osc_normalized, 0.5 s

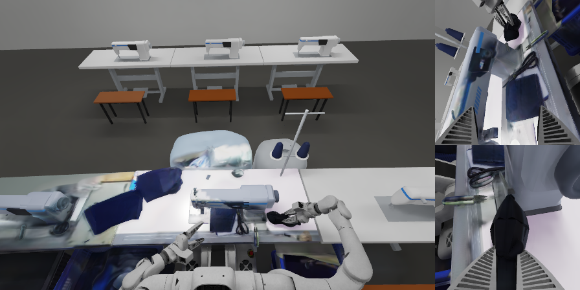R 397 -418 76, 11 53 -84, 98 -19 0, 30. L 292 86 172, 63 -64 -44, -57 0 -82, 98. Camera -70 -28 1319, 66 2 -75, 0 -100 -2

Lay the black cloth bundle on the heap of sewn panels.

[-0.190, 0.044, 0.126, 0.000, -0.014, 0.005, 1.00, 0.000, 0.000, 0.000, 0.000, 0.000, 0.000, -0.66]
